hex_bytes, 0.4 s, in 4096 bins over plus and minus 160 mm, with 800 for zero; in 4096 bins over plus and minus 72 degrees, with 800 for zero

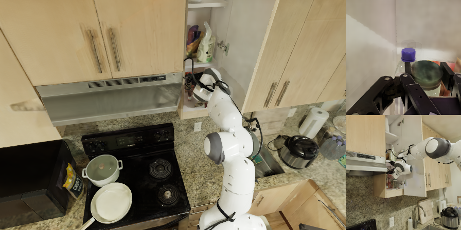R 116 626 1143, -44 4 90, 90 1 44, 44. Camera 1463, 0 65 76, 100 0 0

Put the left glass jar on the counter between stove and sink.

7F3803809800806804F41
